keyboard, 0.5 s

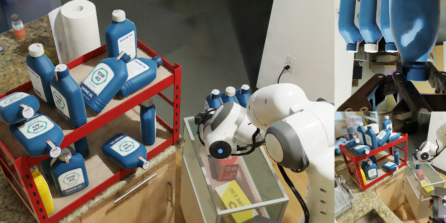R 171 1177 1135, 2 44 90, -100 3 1, 39. Camera 1315, 0 72 70, 100 0 0

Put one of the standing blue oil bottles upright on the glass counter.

> a19 f34 w90 i2 x38
